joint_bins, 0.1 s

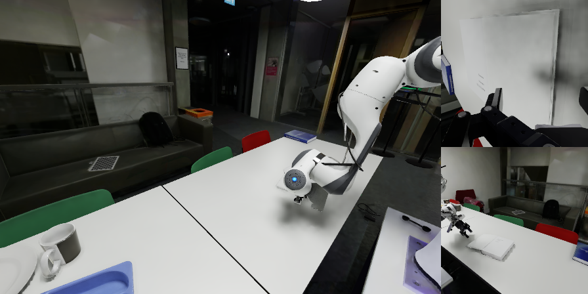R joints -3 28 19 -134 -77 115 71, 464 -47 66, 14 -80 -59, -10 58 -81, 84. Camera 225 757 589, 66 -64 -39, -68 -73 4

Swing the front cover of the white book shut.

128 129 127 129 127 128 129 137
